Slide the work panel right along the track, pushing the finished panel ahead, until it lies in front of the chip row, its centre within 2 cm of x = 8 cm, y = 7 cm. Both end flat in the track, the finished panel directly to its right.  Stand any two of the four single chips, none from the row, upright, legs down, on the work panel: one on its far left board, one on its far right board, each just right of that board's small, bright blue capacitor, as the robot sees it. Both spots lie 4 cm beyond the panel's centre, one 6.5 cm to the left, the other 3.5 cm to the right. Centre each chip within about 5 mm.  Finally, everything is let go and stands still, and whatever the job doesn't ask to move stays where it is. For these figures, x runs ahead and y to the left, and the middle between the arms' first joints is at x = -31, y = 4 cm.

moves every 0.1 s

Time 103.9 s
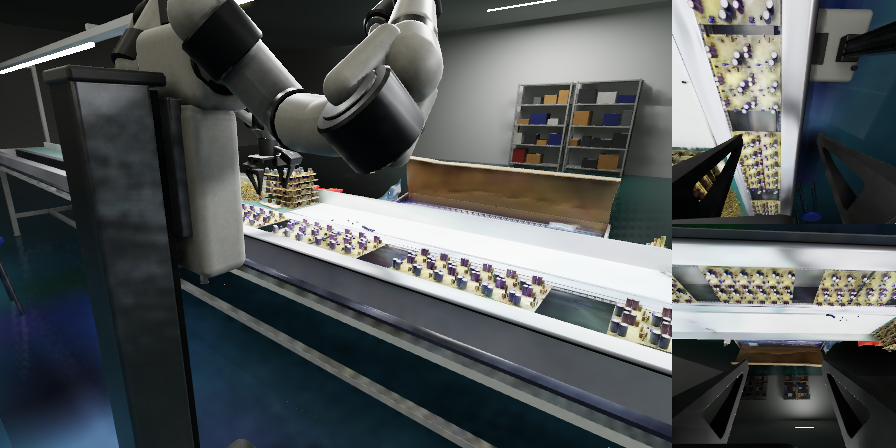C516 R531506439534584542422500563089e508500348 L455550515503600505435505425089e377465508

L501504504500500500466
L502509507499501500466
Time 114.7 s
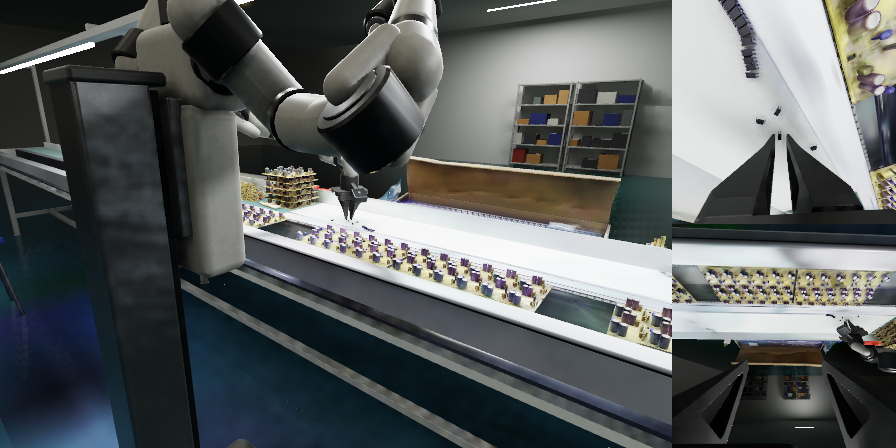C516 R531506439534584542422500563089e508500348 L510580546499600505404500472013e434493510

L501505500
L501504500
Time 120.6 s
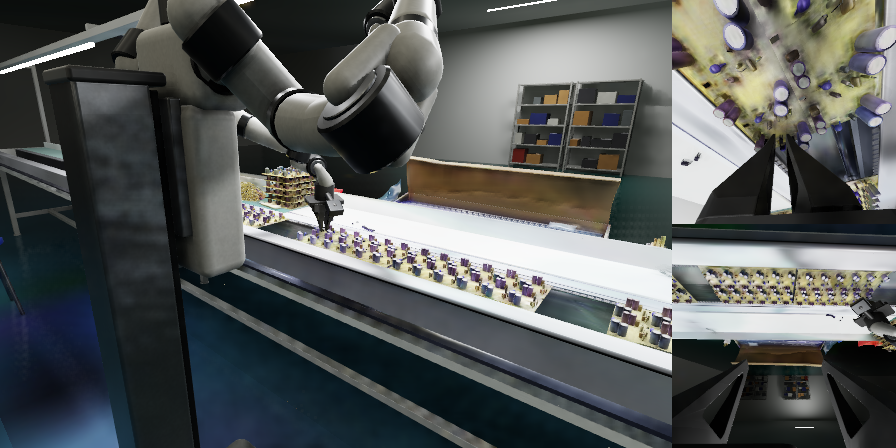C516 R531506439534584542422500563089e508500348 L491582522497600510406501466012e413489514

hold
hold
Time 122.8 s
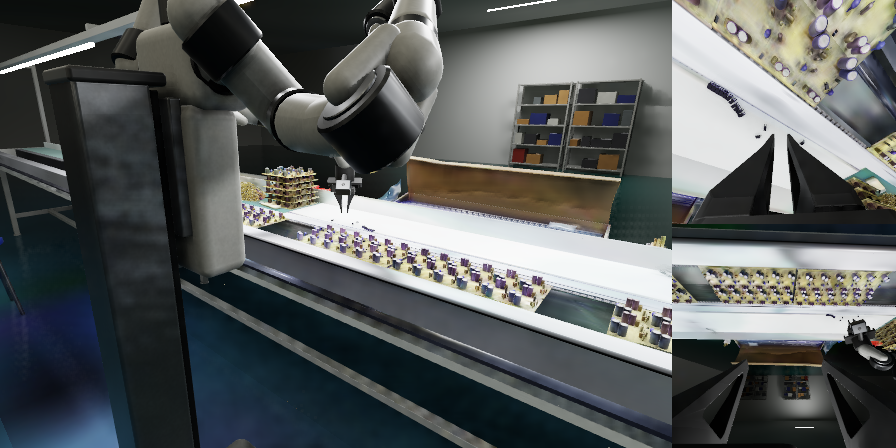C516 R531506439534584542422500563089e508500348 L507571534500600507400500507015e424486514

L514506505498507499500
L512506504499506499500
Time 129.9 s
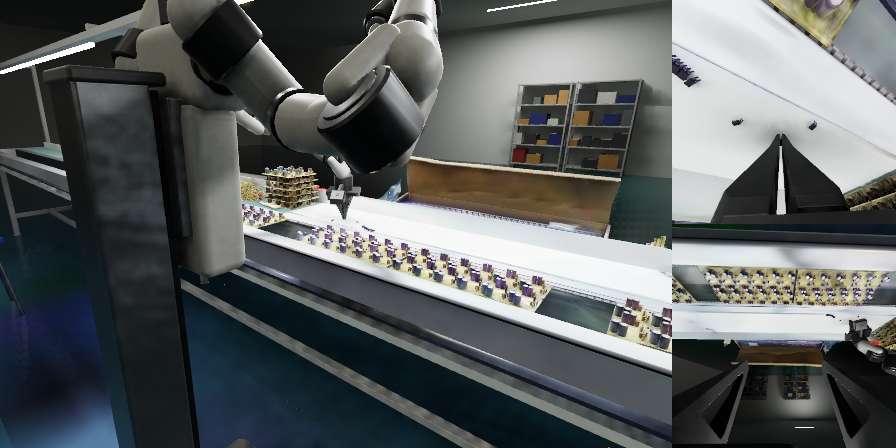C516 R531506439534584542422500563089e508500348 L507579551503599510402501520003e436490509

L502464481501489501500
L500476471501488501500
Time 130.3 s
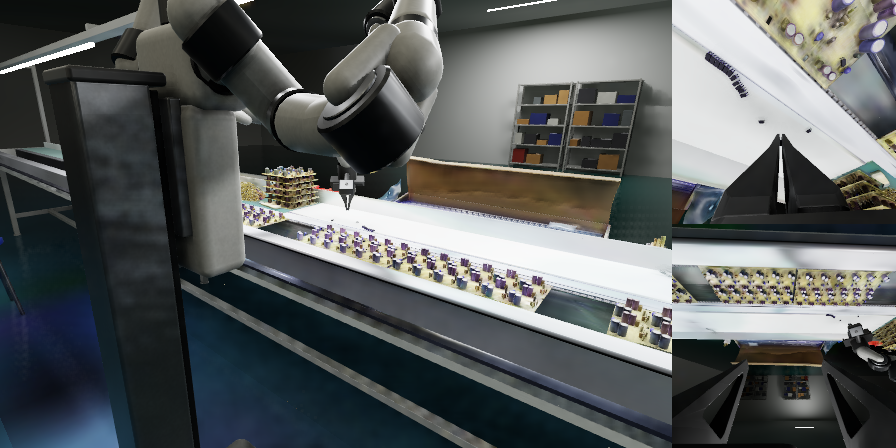C516 R531506439534584542422500563089e508500348 L509571539502599511400502503003e427485513

L496501478500493501500
L499499477500494501500
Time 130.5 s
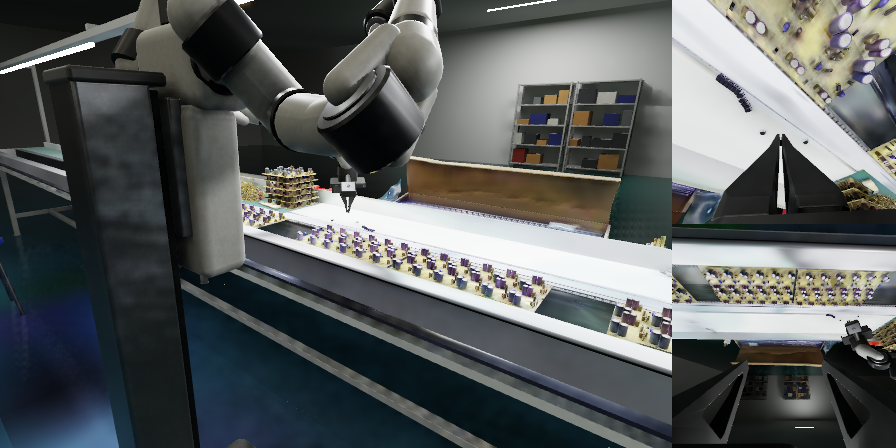C516 R531506439534584542422500563089e508500348 L509571535502599512400502498003e425485513

L498499470500490502500
L500500458499490501500
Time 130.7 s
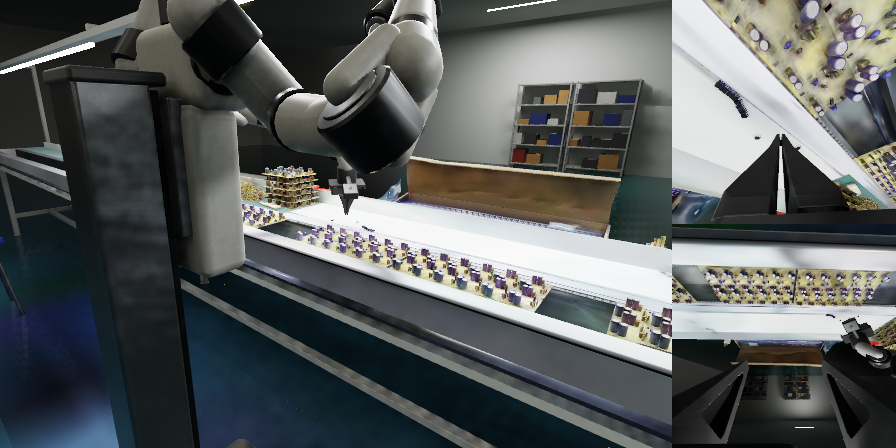C516 R531506439534584542422500563089e508500348 L508571531500599512400501491003e424485513

L502498472499494500500
L501499475499493501500
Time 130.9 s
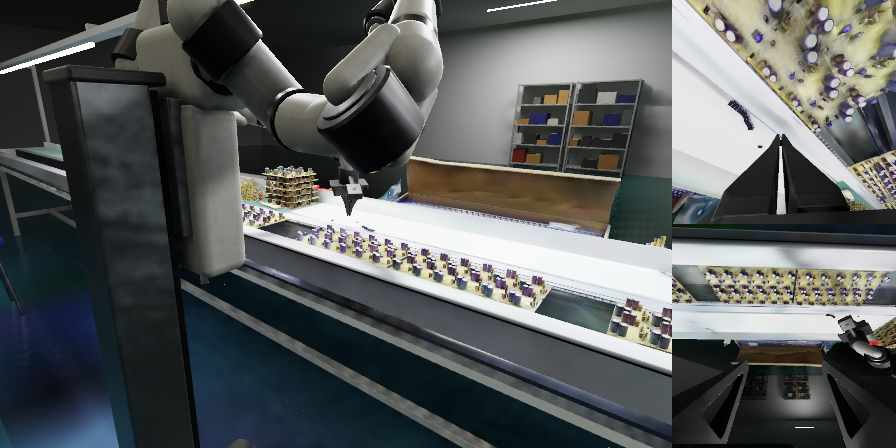C516 R531506439534584542422500563089e508500348 L509570524501599511401502488003e424486513

L499500468500490502500
L501500457499491501500
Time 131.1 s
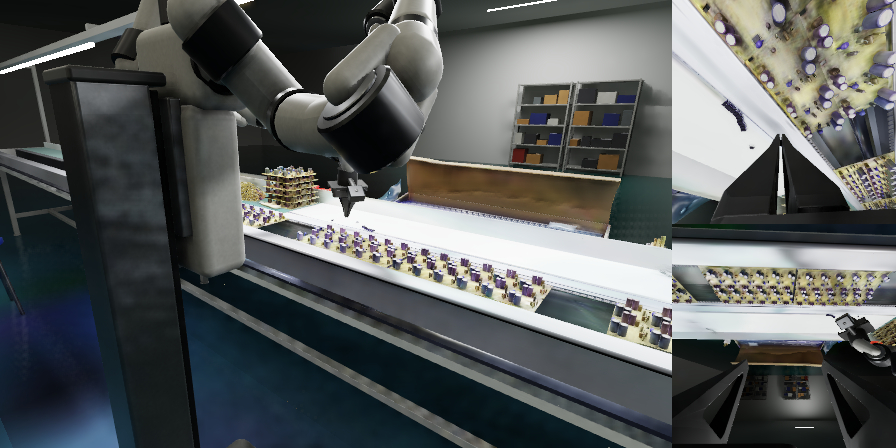C516 R531506439534584542422500563089e508500348 L508571519498599513403502476003e425486513

L505499466498495500500
L503504476499496500500
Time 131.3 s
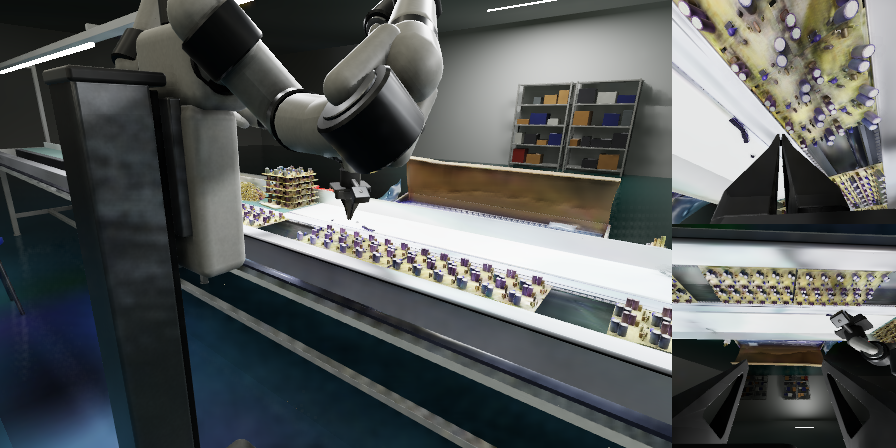C516 R531506439534584542422500563089e508500348 L509570514499599512403502474003e426487512

L500509479499495501500
L499512477499497501500
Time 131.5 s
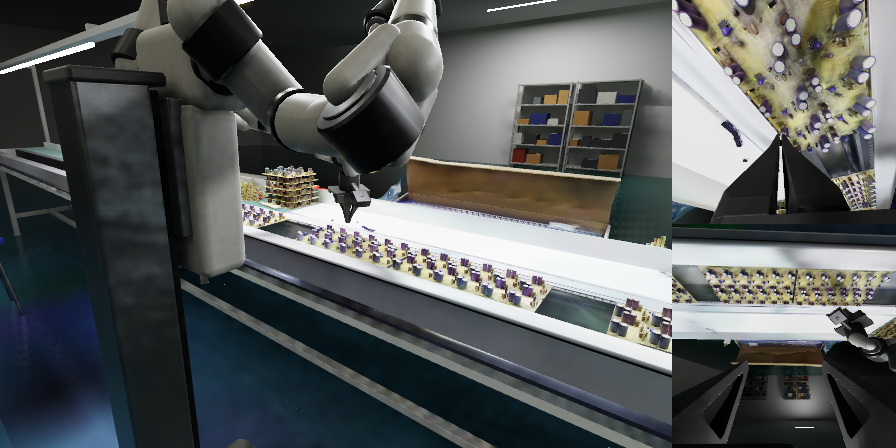C516 R531506439534584542422500563089e508500348 L508573511497599512405501468003e427489511

L504507478499498500500
L504504483
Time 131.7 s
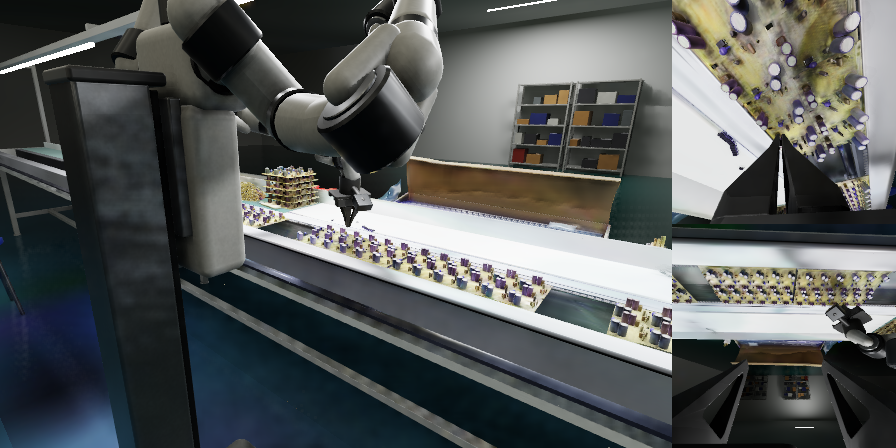C516 R531506439534584542422500563089e508500348 L508574508497599511406501466003e428490511

L503505489
L502507494
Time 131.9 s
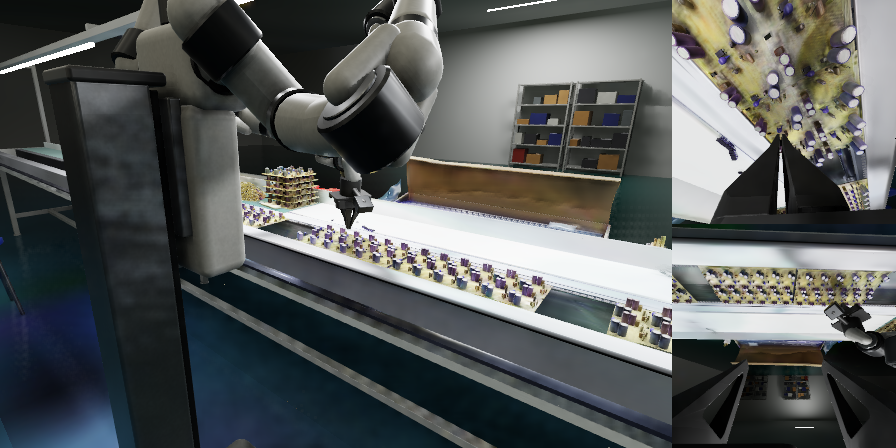C516 R531506439534584542422500563089e508500348 L509576506497599510406500466003e429491510

L502507497
L503506498
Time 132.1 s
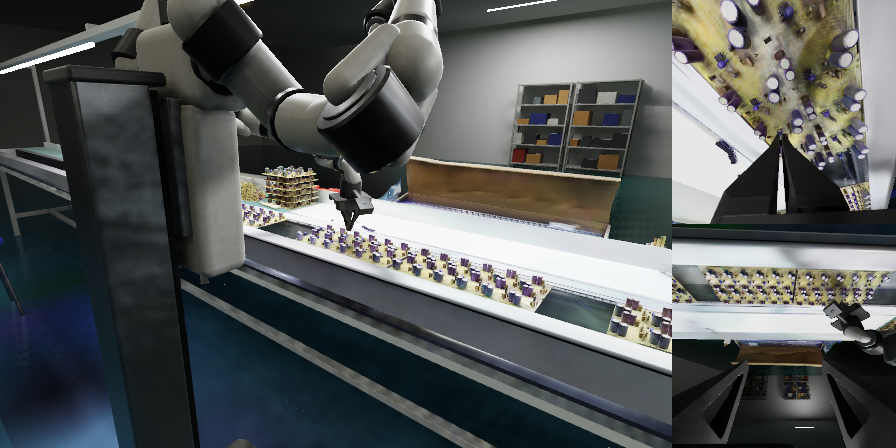C516 R531506439534584542422500563089e508500348 L509577506497599510406500466003e429492510

L502506498
L503506497
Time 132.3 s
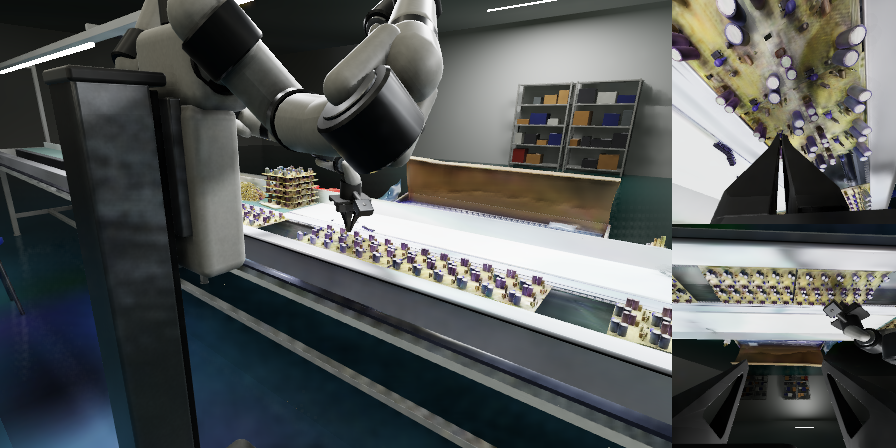C516 R531506439534584542422500563089e508500348 L509577506497599510406501465003e429492510

L503505497
L502503497
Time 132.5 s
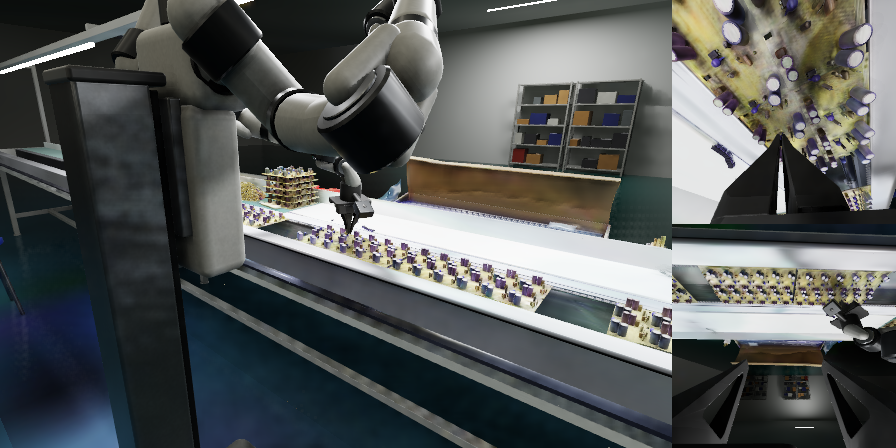C516 R531506439534584542422500563089e508500348 L509579506497599510406500465003e429493510

L502501497
L502500497
L503500497
L503500497
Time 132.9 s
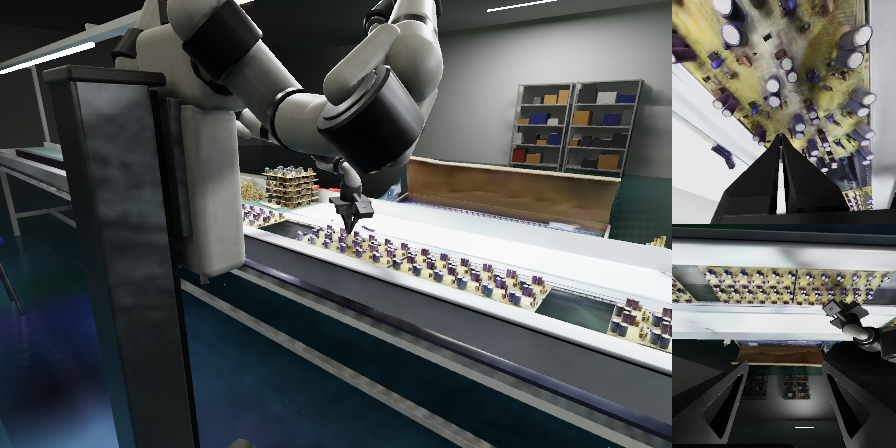C516 R531506439534584542422500563089e508500348 L509579506497599510406501466003e429493510

L502500498
hold
